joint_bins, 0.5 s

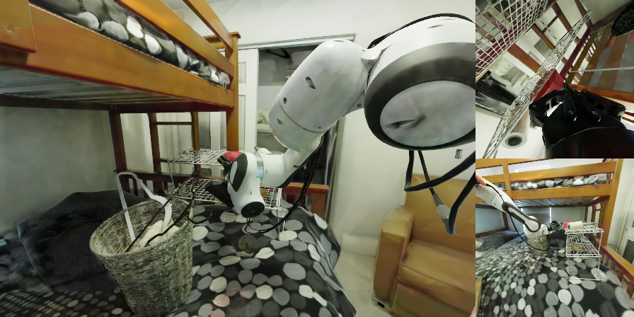R joints 64 41 -50 -107 -129 128 -144, 785 156 385, 95 -24 21, 3 72 69, 1. Camera 67 517 556, 85 -49 -20, -51 -86 0

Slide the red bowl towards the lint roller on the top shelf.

119 132 129 135 122 132 132 2
